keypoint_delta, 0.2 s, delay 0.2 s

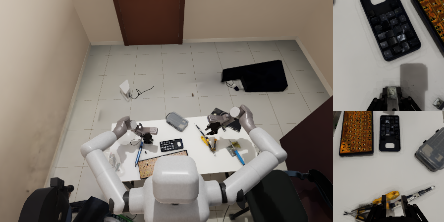R 257 1165 575, -61 79 -10, -16 1 99, 28. L -143 1276 555, 48 87 -10, -19 -1 -98, 16. Camera 1296, -2 84 54, 100 2 0

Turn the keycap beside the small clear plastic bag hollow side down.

R500500500501500496500500505 L540482491431528520429527506
